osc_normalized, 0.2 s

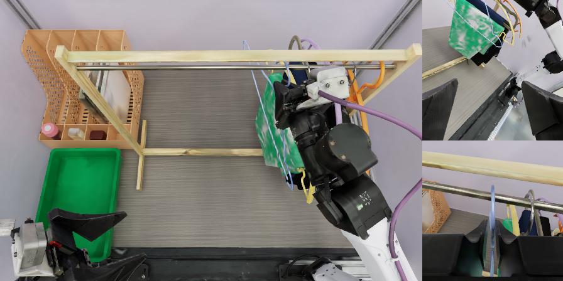R 383 -134 514, 97 25 4, 25 -97 1, 12. L 103 149 481, 61 -79 4, -72 -54 43, 89. Camera 85 3 970, 37 0 -93, 0 -100 0

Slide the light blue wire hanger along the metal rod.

[0.000, 0.000, 0.000, -0.011, -0.002, 0.002, 1.00, 0.000, 0.000, 0.000, 0.000, 0.000, 0.000, -1.00]
